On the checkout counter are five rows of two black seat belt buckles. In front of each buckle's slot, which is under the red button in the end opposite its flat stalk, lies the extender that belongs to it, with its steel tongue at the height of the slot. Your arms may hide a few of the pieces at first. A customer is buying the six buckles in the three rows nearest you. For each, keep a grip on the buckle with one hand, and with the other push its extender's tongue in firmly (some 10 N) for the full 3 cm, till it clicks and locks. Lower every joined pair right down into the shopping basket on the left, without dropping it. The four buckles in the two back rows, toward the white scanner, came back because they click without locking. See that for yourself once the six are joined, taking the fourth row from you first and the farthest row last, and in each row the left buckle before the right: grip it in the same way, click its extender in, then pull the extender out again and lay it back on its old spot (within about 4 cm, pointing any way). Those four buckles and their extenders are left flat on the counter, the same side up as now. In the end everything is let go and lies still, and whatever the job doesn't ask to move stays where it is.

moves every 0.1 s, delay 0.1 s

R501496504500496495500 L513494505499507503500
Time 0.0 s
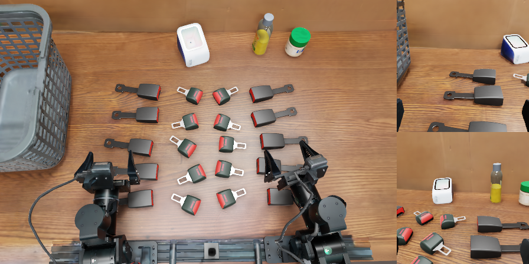C569 R562674302470504595595509529098 L449678298496508600600502504098

R501493509499491491500 L526488510498515505500
R499495512498485487500 L536487514497521508500
R493492510499479485500 L541481514499525509500
R489490508500475485500 L545482512500527510500
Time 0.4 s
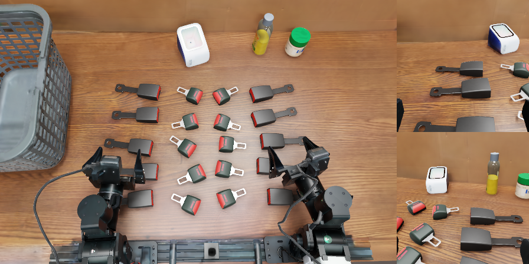C569 R565677306468514594595504531098 L456680302509515598599505491098

R488491507501474484500 L547486511501528510500
R490492507502474484500 L547488510502528510500
R492492508504474483500 L547490510502528509500
R495493509504475483500 L547491510503528509500
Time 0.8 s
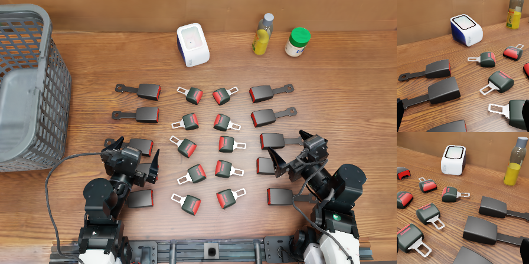C569 R565681309452528583586497550098 L469681305533523592593511464098

R497492510505475483500 L547491510503529509500
R499490512508476483500 L547491510503529509500
R502490514510476482500 L548490510504529508500
R504492515510477482475 L548492510504529507466
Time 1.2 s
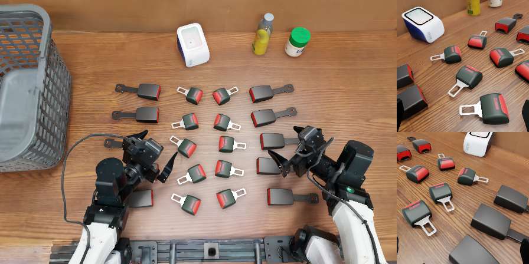C569 R565686311439542567572494569098 L482686309554533578578515439098

R507493517510478481475 L547493510504529507466
R508495517510477481489 L546494510504529506484
R509497518509477480500 L546493510504529506500
R508499519509477481500 L547495509504529506500
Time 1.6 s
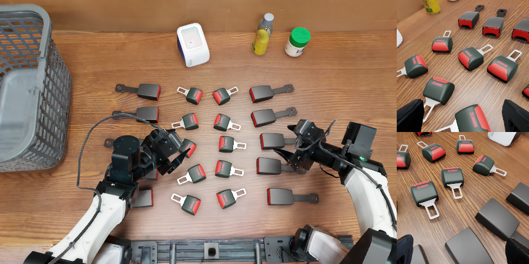C569 R566689314432553550554489584074 L495689312570541558557516420065

R508501519509476481500 L547494510505529505500
R509504519507476481500 L547495510505529504500
R509506519507476482500 L547496510505529504500
R509508518506477482500 L547497510505530504500
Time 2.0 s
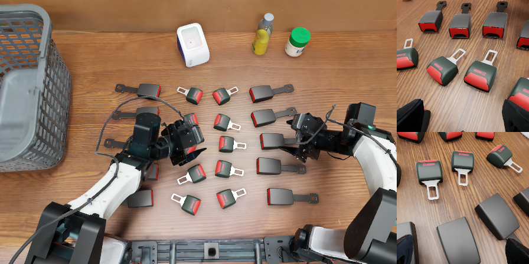C569 R568691317431564534532485594074 L509693315580549535532515406065

R510509517505477483500 L547498511505530503500
R509513516504479484500 L544501511506528502500
R509515516504481485500 L540503509506526500500
R508514512502485488500 L534503508506522499500
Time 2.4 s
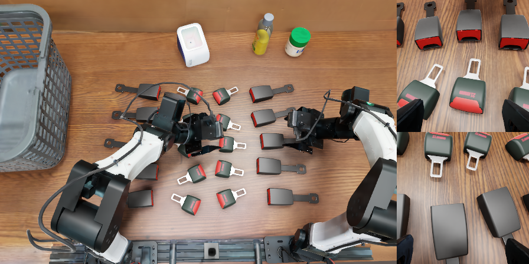C569 R570696321436574519508482598074 L522698318582556510505511401065

R505513509501490492500 L523504506505516498500
R503513506500494496500 L515504504504510498500
R501511505499496498500 L509504502502507498500
R500509505500497499500 L509503502501505498500
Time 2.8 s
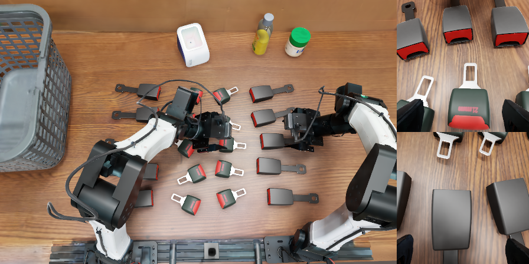C569 R572701321440579511497485599074 L527703319581559500491512401065

R500507506500498500500 L509501502501505497500
R499505506 L509500503501504497500
R499506505500498500500 L509500503501504497500
R499506505500498500500 L508500503501504497500
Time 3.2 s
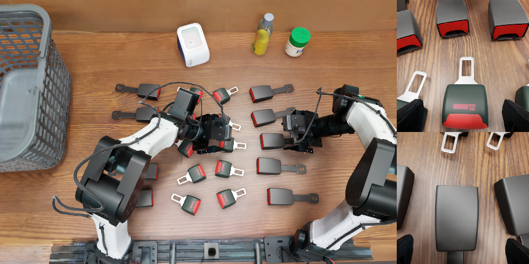C569 R572704320440580508496488599074 L527706318580560498490510401065

R499507505 L509499503501504497500
R499504506 L509496504501504497500
R498501506 L509493504502503496500
R498501505 L509492504502503496500
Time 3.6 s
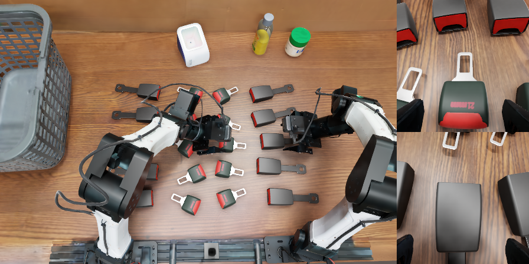C569 R572706320440580506496489599074 L527709318579561496489508401065

R498500505 L508492503502503496500
R498500505 L508492503502503496500
R498500505 L508492503502503496500
R499500505 L507493503502503497500
R500499505 L505496502501502498500
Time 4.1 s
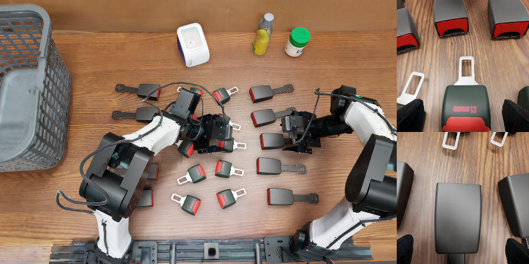C569 R572707320440580506495489599074 L528707319580559496488509401065

R500498505 L503498501
R500497504
R500498502
hold
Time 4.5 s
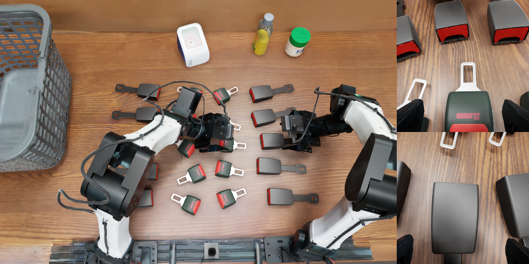C569 R572707321440580506495488599074 L529707319581558495486510401065

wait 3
R497500503499503504500 L499501502499498500500
R495502506497505506500 L499501503499496501500
R495509504495504506500 L498512502496497502500
R496515500493504505500 L497524499493497503500
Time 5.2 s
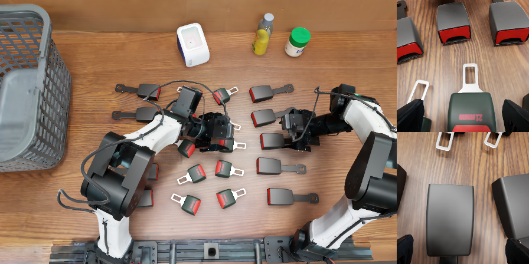C569 R571707323438578507496488599074 L529706320582558495487511401065

R497519497493503504500 L496531497492497504500
R498520496492502504500 L496529497493497504500
R499522493491502502500 L495526497494497505500
R500523493491501501500 L493528497494497506500
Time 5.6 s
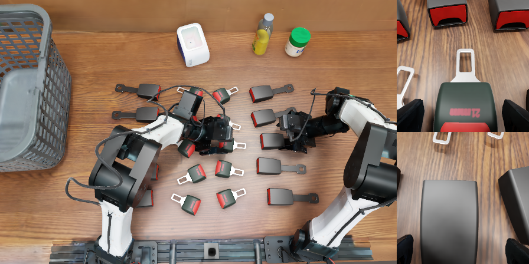C569 R571713322435576503497495600074 L529715319580560492487504401065

R502522492493500499500 L493526496495498506500
R504523491494499497500 L494523494495499505500
R504516492496499497460 L494520495496499505465
R503514492496499497460 L493520495496499505465
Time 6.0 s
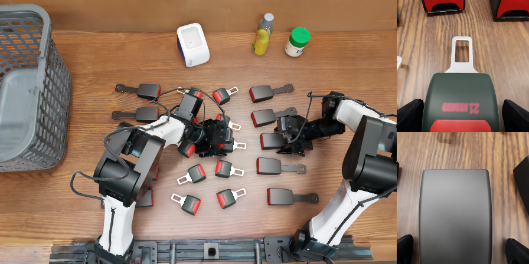C569 R570718321434575499498500600064 L529719318579560490487500401057

R504514491496499497478 L492520494496498506480
R504515490495499496484 L492519494497498506480
R504515490495499496484 L491520494496498507480
R504515490495499496484 L491520494496498507490
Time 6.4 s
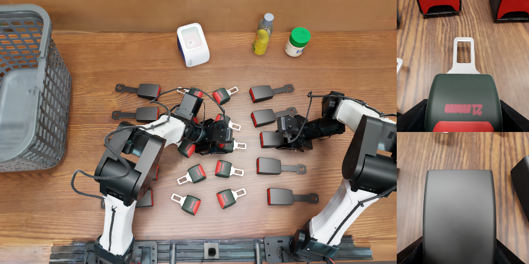C569 R570718322434575499498499600048 L529719318580559489486500401051

R504494495501499496490 L495496500502497503490
R504473501506500495490 L498473506507497500490
R503451503511501495490 L497452505510497498490
R500431505516502496490 L497432505512497496490
R489433492512503501490 L490438493508497496490
R481448479505504503490 L482456483503496499490
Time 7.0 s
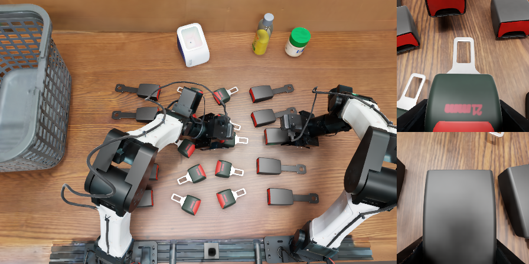C569 R572707322440580506496490599048 L529707320581559495487510401051

R475464466497504505490 L474474474497496502490
R467464456494504506490 L470473466497496503490
R464457453496505505490 L466463464500495502490
R461450451498506504490 L464455462503495501490
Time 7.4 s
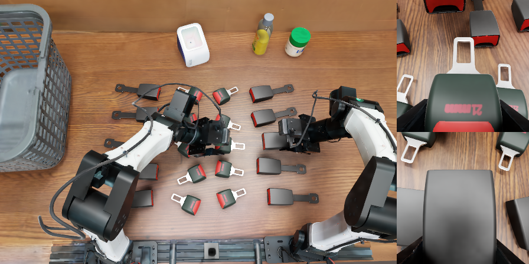C569 R566696312441580505497491600048 L523697310579561494488505401051

R460451450498507504490 L464455461504495501490
R461455449496507504490 L463460459503496502490
R462458448494508503490 L463464458502496503490
R464455453496508503490 L467461465505496502490
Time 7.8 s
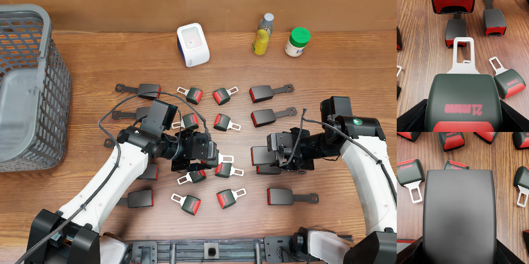C569 R554681297442581506497491600048 L512682296578562496492504400051

R466452458498509504490 L470457471507496500490
R467453458497510504490 L470458469507496500490
R467451457497510504490 L469457467507496501490
R469454457496510504490 L472458467507497500490
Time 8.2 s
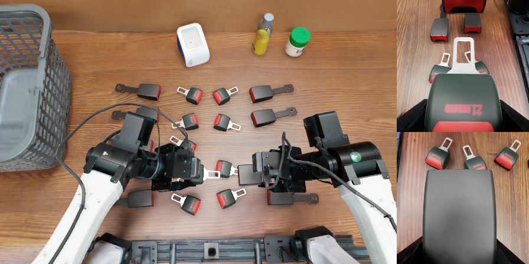C569 R542669281443582505497492600048 L501670282576565498495503400051

R474458460495511504490 L475462470507498500490
R483471476495511504490 L487475482506500499490
R490482490496510505490 L498485491505502497490
R494489498498508505490 L503493494501502496490
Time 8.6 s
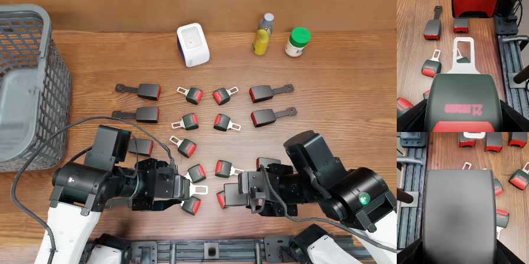C569 R534660269443582504500496600048 L495659273576566501497506400051

R493489499500504506490 L505494492499502496490
R492489498500501506490 L507494492498502495490
R494490497500500506490 L505495493498502496490
R494490498501500505490 L503496495498501497490
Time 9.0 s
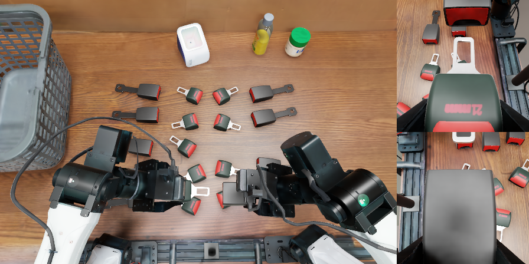C569 R533659270443582504504498600048 L496659272577564500495506400051

R495490498501500505490 L502496496
R495490498501500505490 L502496497
R496490498501501505490 L501496497
R496490498501501505490 L501496497
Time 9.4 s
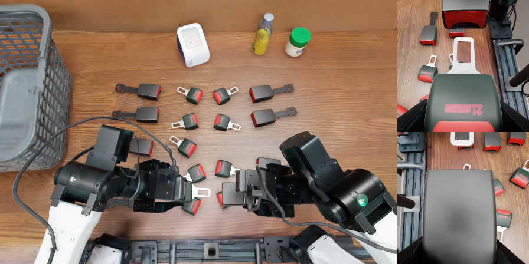C569 R532659269443582504504498600048 L496659272577564498494504400051

R496491498501500505490 L501496497
R497492497501500504490 L500497498
R498493498501499503490 L500497498
R499495499 L500498499
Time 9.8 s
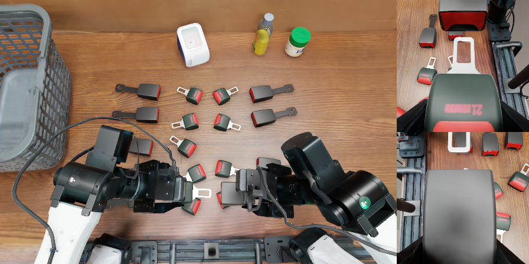C569 R531658269441580505505497600048 L496658271578562498494504400051

R499497500
hold
hold
hold
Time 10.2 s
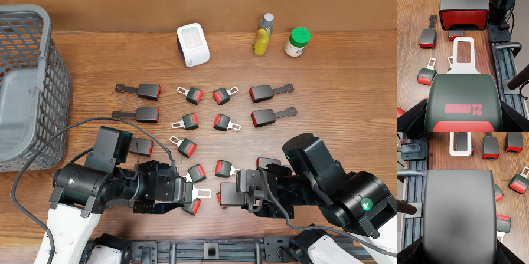C569 R531657269440580505504497600048 L496658271578562498494504400051

R499499498499500501490 L502500498499500500490
R497498496 L503500495498501500490
R496498494497500502490 L504500494497501500490
R495498493496500502490 L505501494496501500490
R494498493496500502490 L505501493495501500490
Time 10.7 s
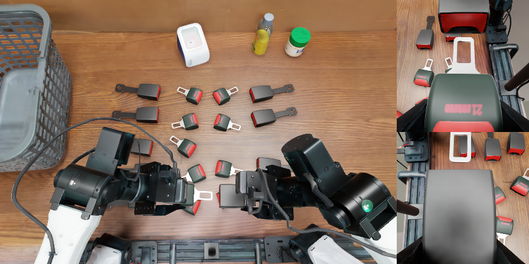C569 R530657268439579503504499600048 L497658270578562496494502400051

R496499495497500501490 L504501495496500500490
R497500497 L502501497
hold
hold
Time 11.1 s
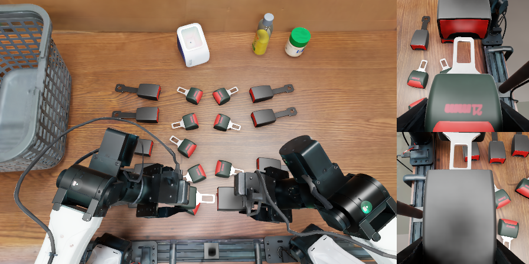C569 R529656266438578501503501600048 L498657268578562494493499400051

hold
hold
R498500497497501500490 L503501497498501500490
R497500494495501500490 L505501494496501500490
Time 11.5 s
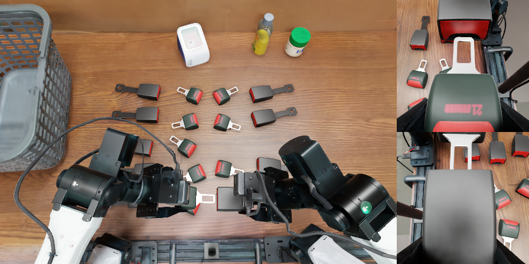C569 R529656266438578501504502600048 L498657268578562494493498400051

R496500492494502501490 L505500492494501500490
R495500491493502501490 L505500492494500500490
R494498490492502502490 L507498491493500499490
R492497488492501502490 L508497490492501498490
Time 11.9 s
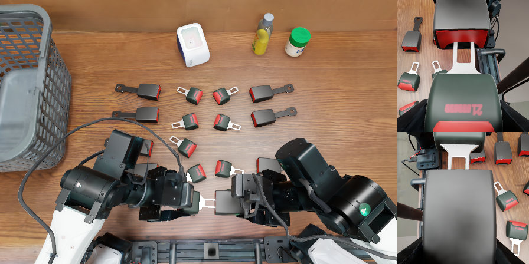C569 R528656264437578498505507600048 L500657265578561489492493401051

R489494486491499505490 L511492487491502495490
R486492484489498507490 L514488484490504492490
R484490485490496508490 L516483484491506488490
R480489486491493510490 L518479485492508485490
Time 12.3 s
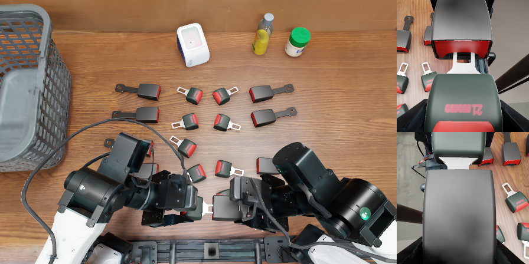C569 R527655261436577494506513599048 L502657262578561485492487401051

R477486486491491513490 L519476484492510482490
R474482484491489515490 L521471482492511479490
R472479483491487517490 L523467480491513476490
R471478483491486518490 L522465480491514475490
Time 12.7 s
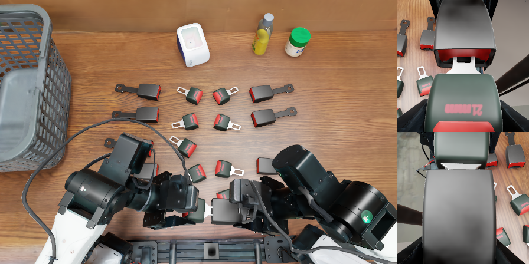C569 R526654259434575492505515599048 L503655261580558483490485402051

R470476482490485519490 L523462478490515473490
R468473480490483521490 L524456476490517470490
R468473480490483520490 L524457475490517470490
R468474481490483520490 L524457476490516470490
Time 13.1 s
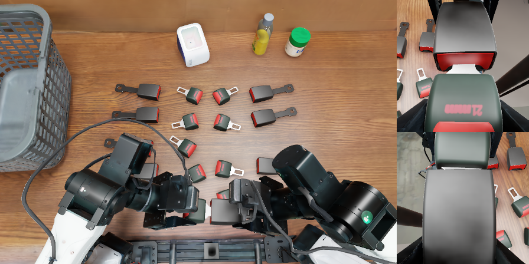C569 R525654259434575492505515599048 L503655261580558483490485402051

R474480484491486516490 L520465479491514475490
R479485488493489513490 L517474484492511480490
R484490491494492510490 L514480488494508485490
R489495494496495506490 L510488492496506490490
R493498497497497504490 L507494496497504494490
R496500499498499501490 L504498499498502497490
R499503501498500500490 L502502501498501500490
R498503502 L501502501
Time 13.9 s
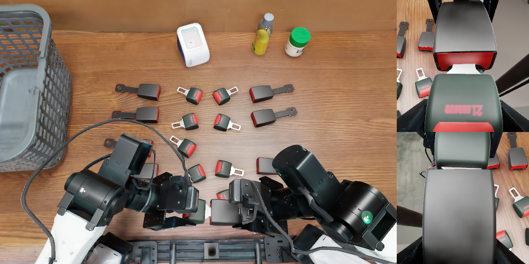C569 R525654259434574491505516599048 L503655261580558483490485402051

R500505503499500498490 L499505502499500502490
R502507503499501497490 L498507503500500503490
R503508504500501496490 L496509504500499505490
R505509505500502494490 L494511505501498506490
R507510505501503493490 L493513507501498508490
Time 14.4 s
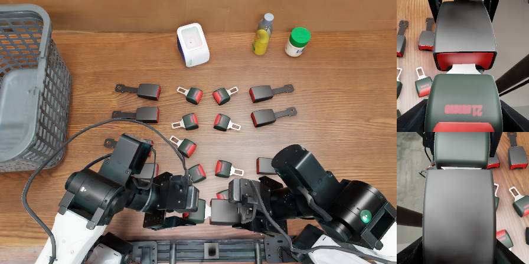C569 R525654259434575491505516599048 L503655261580558483491484402051

R509511506501504493490 L492514507502497509490
R509510506501504493490 L493513507502498508490
R509510506501503493490 L492513507502498508490
R509510505501503493490 L492513507502497508490
